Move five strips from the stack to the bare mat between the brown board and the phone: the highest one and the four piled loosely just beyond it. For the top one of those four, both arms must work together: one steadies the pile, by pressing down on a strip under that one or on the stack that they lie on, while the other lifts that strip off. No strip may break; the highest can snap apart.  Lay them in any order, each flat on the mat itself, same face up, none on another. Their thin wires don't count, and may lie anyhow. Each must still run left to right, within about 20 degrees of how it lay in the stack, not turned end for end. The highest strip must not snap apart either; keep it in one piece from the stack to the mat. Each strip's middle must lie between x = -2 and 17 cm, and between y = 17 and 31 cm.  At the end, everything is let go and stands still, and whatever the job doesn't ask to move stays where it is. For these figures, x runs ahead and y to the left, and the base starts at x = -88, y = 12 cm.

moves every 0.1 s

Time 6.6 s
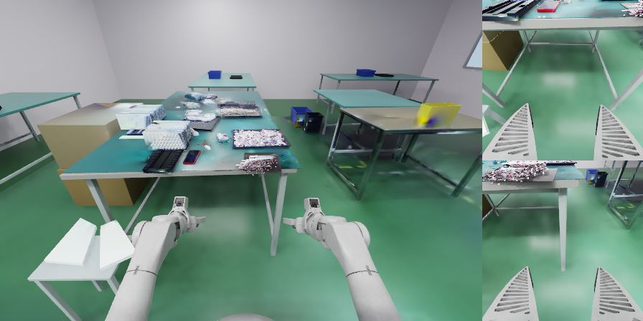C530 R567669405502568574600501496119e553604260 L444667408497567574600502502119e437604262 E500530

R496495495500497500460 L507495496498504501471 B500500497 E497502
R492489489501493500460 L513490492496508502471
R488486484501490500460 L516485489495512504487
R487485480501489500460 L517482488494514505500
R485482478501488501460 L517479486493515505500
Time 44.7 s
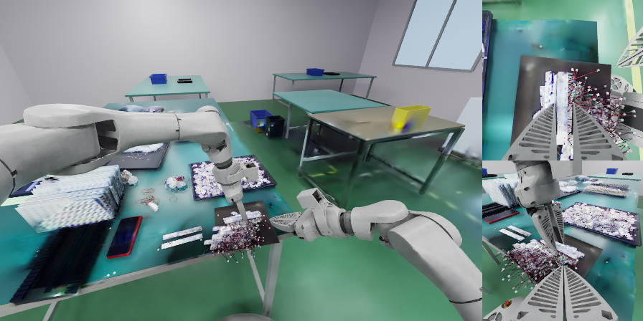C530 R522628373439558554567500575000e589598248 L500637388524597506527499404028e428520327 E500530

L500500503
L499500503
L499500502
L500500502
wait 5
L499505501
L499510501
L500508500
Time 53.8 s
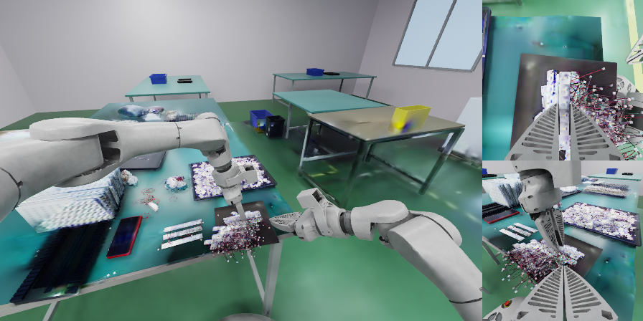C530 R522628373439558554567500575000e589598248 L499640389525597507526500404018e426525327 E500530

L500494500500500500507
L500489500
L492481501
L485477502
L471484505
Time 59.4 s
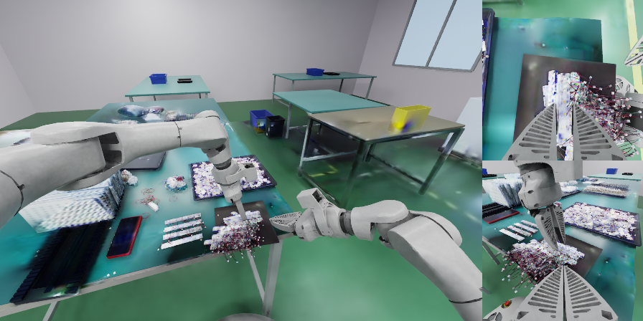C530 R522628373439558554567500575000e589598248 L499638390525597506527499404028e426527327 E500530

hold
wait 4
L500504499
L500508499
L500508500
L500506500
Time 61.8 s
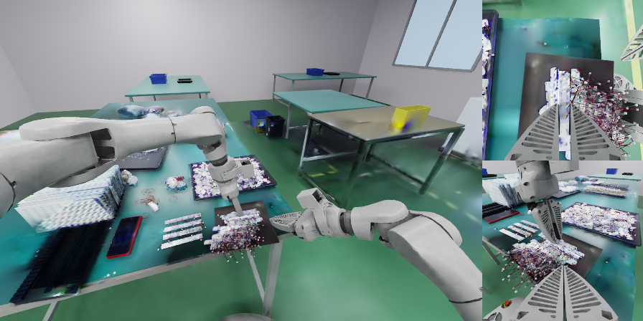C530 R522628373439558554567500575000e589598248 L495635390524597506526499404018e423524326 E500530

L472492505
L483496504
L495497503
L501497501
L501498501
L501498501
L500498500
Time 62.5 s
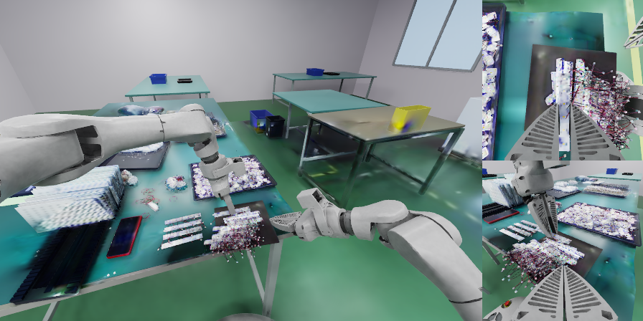C530 R522628373439558554567500575000e589598248 L489634391524597506527500404018e419523324 E500530

hold
hold
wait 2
L487500502
L474500504
L457501507500498500500
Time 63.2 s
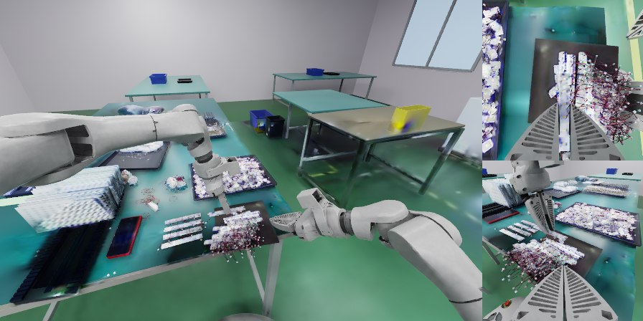C530 R522628373439558554567500575000e589598248 L484634391524597506526500403018e417522323 E500530

L446500507
L437501509500496500500
L433500510501496500500
L430501510501496500500
L430501510500496500500
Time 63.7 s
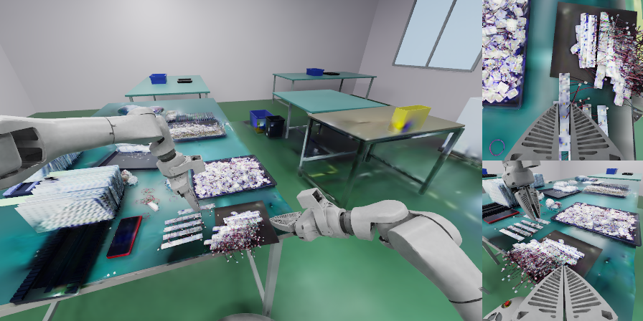C530 R522628373439558554567500575000e589598248 L451634396524597508531500405018e403520316 E500530

L433503510
L436506509
L453516506
L469526503
L487525499
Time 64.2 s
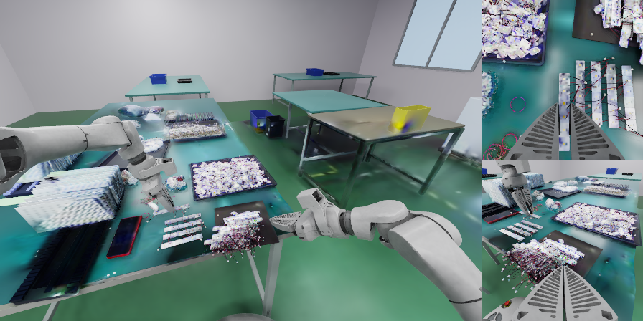C530 R522628373439558554567500575000e589598248 L427640400524597509533500405018e400523313 E500530

L497520498
L500514499
L500512499
L501507499500500500514
L501504499500500500510
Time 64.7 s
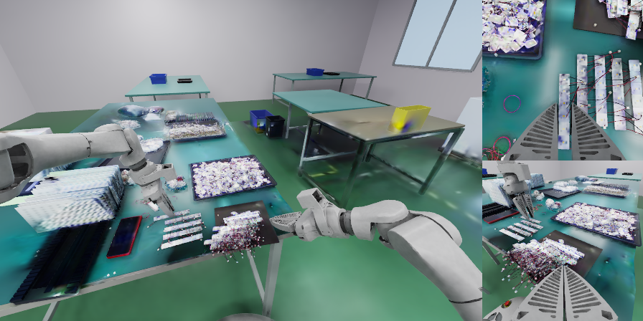C530 R522628373439558554567500575000e589598248 L427645399524597508532500405025e401525314 E500530

L501502499500500500505
L500502499
L500502499
L500502499
L499502499
hold
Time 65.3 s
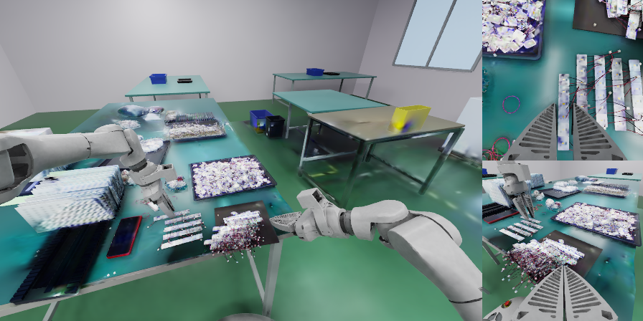C530 R522628373439558554567500575000e589598248 L427646399524597508532500405028e401525314 E500530

hold
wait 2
L500491500
L500481500
L500466501
L500456502
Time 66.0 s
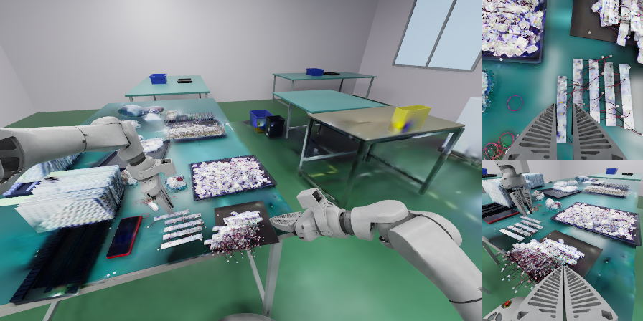C530 R522628373439558554567500575000e589598248 L427640398524597508532499405028e399523313 E500530

L499458503
L498463504
L498478503
L499491502
L499497501
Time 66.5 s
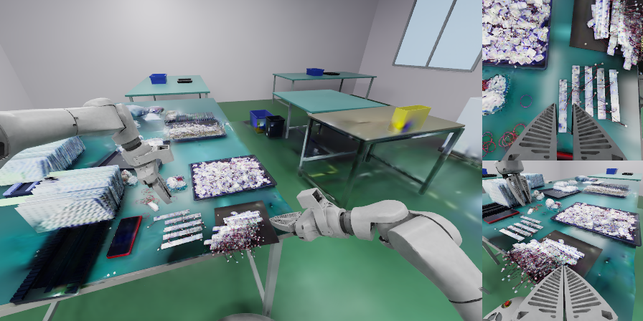C530 R522628373439558554567500575000e589598248 L427627399524597508532500405028e397516311 E500530

L499498501e502495501
L499498501
L501494504
L501498502
hold
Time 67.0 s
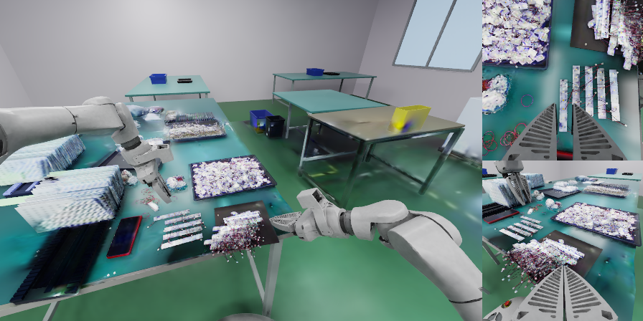C530 R522628373439558554567500575000e589598248 L427626399524597508533500405028e397515311 E500530

hold
hold
hold
hold
hold
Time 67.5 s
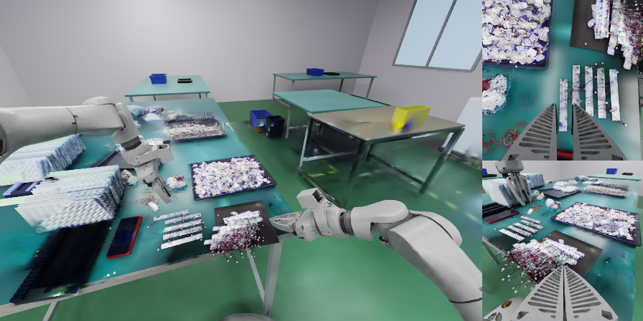C530 R522628373439558554567500575000e589598248 L427626399524597508532500405028e398515311 E500530

hold
hold
hold
hold
hold
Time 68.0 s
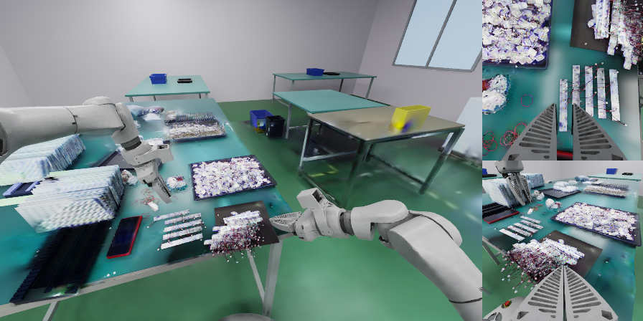C530 R522628373439558554567500575000e589598248 L427626399524597508532500405028e398515311 E500530

hold
hold
hold
hold
hold
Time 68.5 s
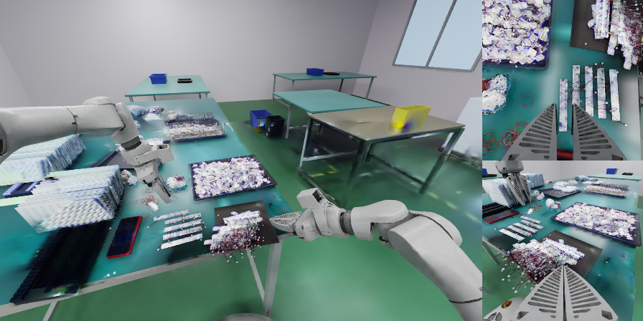C530 R522628373439558554567500575000e589598248 L427626399524597508532500405028e398515311 E500530

done
